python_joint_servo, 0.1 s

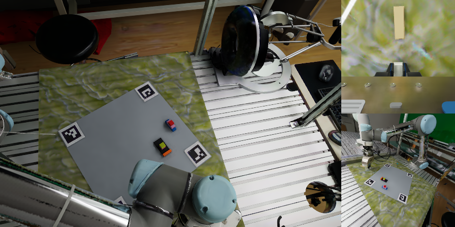R joints -30 -63 87 -114 -90 21, 618 -226 15, 0 0 -100, -78 -63 0, 15. Camera 494 -272 812, 16 44 -88, 97 -22 7
arm.servo_j([-0.527, -1.100, 1.515, -1.997, -1.572, 0.364])
arm.gripper.move(0.015)

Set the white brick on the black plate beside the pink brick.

arm.servo_j([-0.525, -1.115, 1.497, -1.962, -1.572, 0.377])
arm.gripper.move(0.000)
